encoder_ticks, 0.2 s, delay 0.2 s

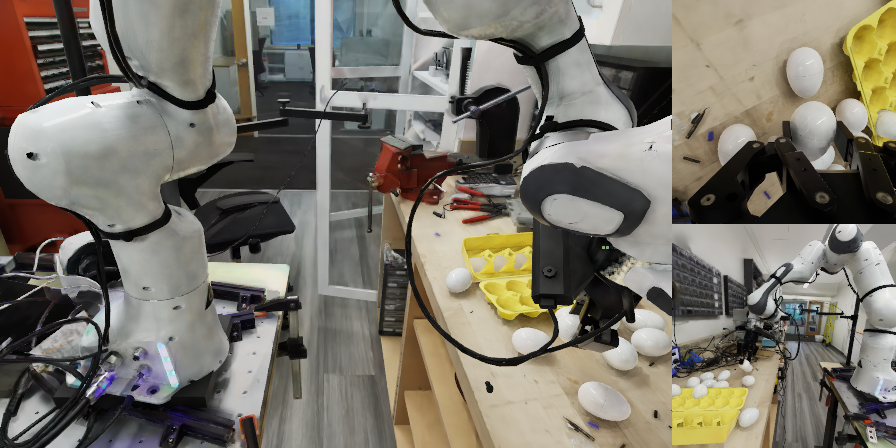R joints -33 25 26 -123 23 148 -8, 591 -20 92, 13 36 -93, 34 86 38, 45. Camera 217 -472 489, 3 89 -45, 100 -2 2
1669,2332,2349,651,2311,3737,1958,45

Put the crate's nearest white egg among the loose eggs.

1676,2409,2381,733,2309,3699,1892,5
